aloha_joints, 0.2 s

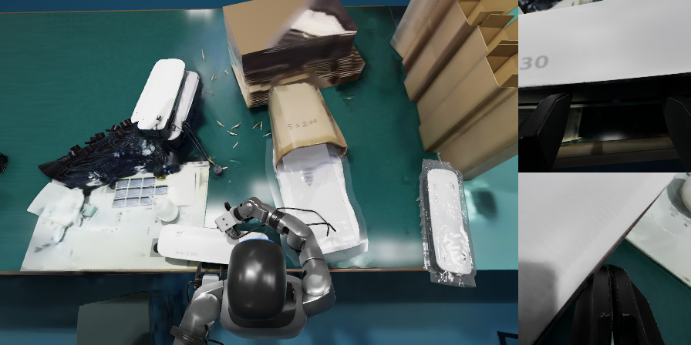R joints -72 -4 64 40 14 -5 54, 230 154 51, -26 72 -64, 81 52 25, 0. L joints 60 31 -15 -25 4 -29 28, 98 176 42, 94 3 -33, -5 -97 -23, 65. Camera 7 -2 1007, 42 1 -91, -1 -100 -1
[1.039, 0.535, -0.263, -0.431, 0.072, -0.510, 0.482, 0.80, -1.259, -0.070, 1.109, 0.690, 0.246, -0.083, 0.943, 0.00]

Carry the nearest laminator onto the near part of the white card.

[1.052, 0.532, -0.260, -0.450, 0.073, -0.494, 0.478, 0.80, -1.265, -0.062, 1.107, 0.696, 0.252, -0.085, 0.961, 0.03]
